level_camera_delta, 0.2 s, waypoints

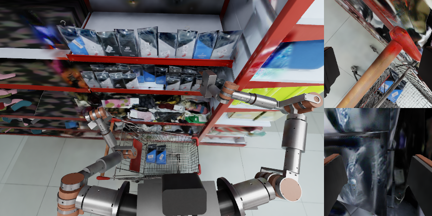R 253 740 634, -18 44 88, 1 -89 45, 54. L -419 1008 431, -4 95 30, 76 -17 63, 72. Camera 1538, 0 88 48, 100 0 0

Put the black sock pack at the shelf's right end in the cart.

R500498494500500500499 L499500500500500500500
